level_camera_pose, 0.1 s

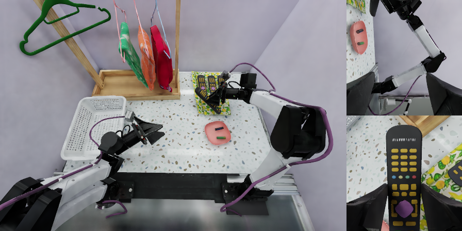R 204 580 421, -88 33 33, 45 39 81, 50. L -55 509 202, 82 -2 58, -3 -100 1, 84. Camera 703, 0 88 47, 100 0 0
R551645355412533533545539581050 L486627301582498558497400501084

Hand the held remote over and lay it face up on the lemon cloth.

R554649353411543516530529591009
